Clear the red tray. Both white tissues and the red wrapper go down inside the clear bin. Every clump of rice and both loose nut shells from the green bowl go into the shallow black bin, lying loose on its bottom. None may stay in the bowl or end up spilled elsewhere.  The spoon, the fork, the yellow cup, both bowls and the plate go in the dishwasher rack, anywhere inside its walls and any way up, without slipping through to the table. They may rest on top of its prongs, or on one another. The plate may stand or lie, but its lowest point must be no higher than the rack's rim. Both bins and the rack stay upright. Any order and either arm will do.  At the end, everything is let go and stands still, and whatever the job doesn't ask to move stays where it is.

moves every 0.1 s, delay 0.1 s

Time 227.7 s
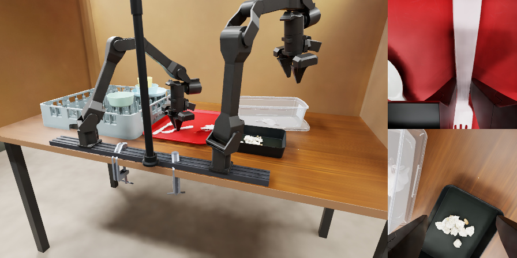C523 R590542458520597514513512402063 L486604496497600499556501417012

L500494500500500500495
L500488500500500500495
L500488500500500500495
L500493500500500500495
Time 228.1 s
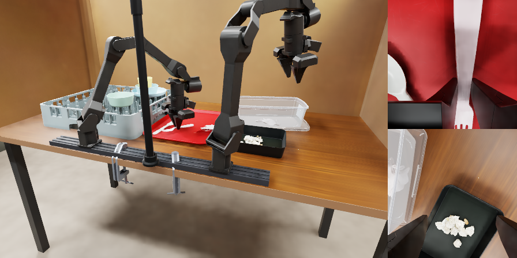C523 R590542458520597514513512402063 L486601496497600498556501417010

L500498500500500500505
hold
hold
L497489509501497499500
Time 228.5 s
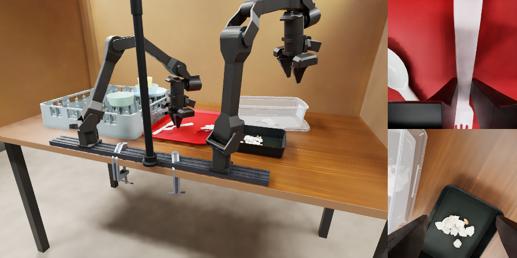C523 R590542458520597514513512402063 L486600496496600498556501417010

L487463531503490496500
L468431553506482492500
L446409560508476490500
L432405550509475491500
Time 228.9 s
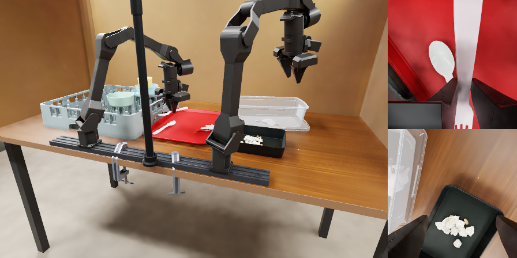C523 R590542458520597514513512402063 L478582510504600504570500428010

L433419531508479493500
L452447514506486496500
L479479504503494499500
L496496500
